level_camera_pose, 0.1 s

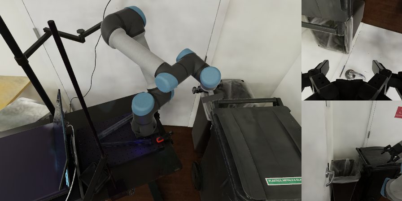R 291 724 708, 22 80 55, -95 30 -5, 85. Camera 1014, 0 75 66, 100 0 0
R573681427522580555405530495085

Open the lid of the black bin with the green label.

R578681416548565558413530539085
